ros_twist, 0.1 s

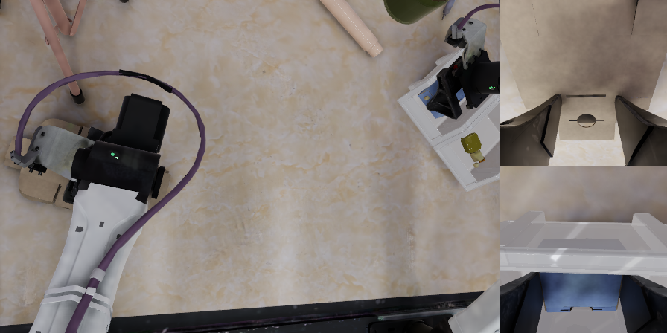R 493 -379 24, 24 26 -94, 66 -75 -4, 72. L 314 247 39, 5 28 -96, 95 -31 -4, 59. Camera 302 199 703, 5 -24 -97, -1 -97 24

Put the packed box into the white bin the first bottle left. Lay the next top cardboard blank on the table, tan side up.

right_twist: {linear: {x: -0.004, y: 0.000, z: -0.023}, angular: {x: 0.00, y: 0.00, z: 0.00}}
right_gripper: {position: 0.061}
left_twist: {linear: {x: -0.003, y: 0.004, z: -0.005}, angular: {x: 0.00, y: 0.00, z: 0.00}}
left_gripper: {position: 0.054}
